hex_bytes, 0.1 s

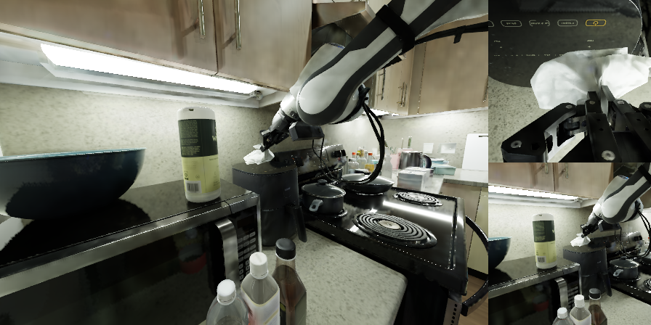R 75 39 586, -43 66 61, -81 1 -58, 10. Camera 420, -1 15 99, 100 5 0

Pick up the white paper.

7E28068827F67FF800FFE
